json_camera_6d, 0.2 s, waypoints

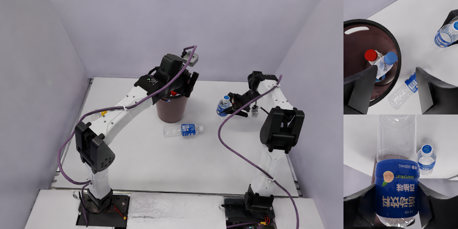R 266 -33 926, -46 44 77, -11 84 -54, 55. L 57 -127 779, 51 -30 80, 80 50 -33, 66. Camera 874, 1 -57 -82
{"right": {"position": [0.266, -0.033, 0.926], "rotation": [0.881, 0.330, 0.338, -0.106, 0.835, -0.540], "gripper": 0.055}, "left": {"position": [0.057, -0.127, 0.779], "rotation": [0.305, -0.812, -0.498, 0.801, 0.502, -0.326], "gripper": 0.066}}

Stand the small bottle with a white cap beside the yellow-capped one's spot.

{"right": {"position": [0.257, -0.026, 0.930], "rotation": [0.851, 0.374, 0.369, -0.114, 0.817, -0.565], "gripper": 0.036}, "left": {"position": [0.057, -0.128, 0.782], "rotation": [0.309, -0.812, -0.495, 0.802, 0.502, -0.324], "gripper": 0.066}}
